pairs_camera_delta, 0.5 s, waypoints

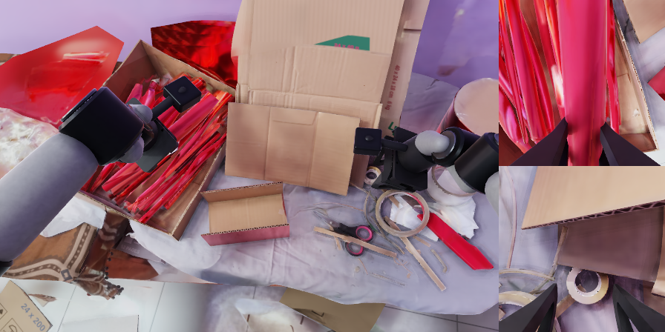R 251 15 678, -29 34 89, 20 -89 40, 47. L -155 -36 609, 9 13 99, 68 71 -16, 20. Camera 664, -10 -43 -90

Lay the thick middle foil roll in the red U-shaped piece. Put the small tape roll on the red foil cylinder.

R: position x=-4 y=+1 z=+9 rotation rx=+0.3 ry=+0.0 rz=+0.1 grip=-1 | L: position x=+0 y=+0 z=+0 grip=-5
